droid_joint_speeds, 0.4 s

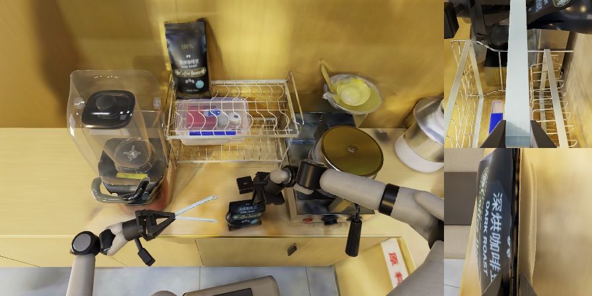R joints -86 63 -85 -118 40 30 -52, 391 -96 140, -9 42 -90, 100 1 -9, 9. L joints 15 59 18 -117 -34 -78 0, 383 165 154, 15 -99 0, 0 0 -100, 13. Torso joints 453. Base. Camera 115 68 916, 53 -10 -84, -18 -98 1

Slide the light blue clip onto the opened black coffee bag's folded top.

[0.00, -0.01, 0.01, 0.01, 0.00, 0.01, 0.00, 1.00, 0.00, 0.04, -0.03, -0.03, 0.03, 0.09, -0.01, 1.00, 0.000, 0.000, 0.000, 0.000]
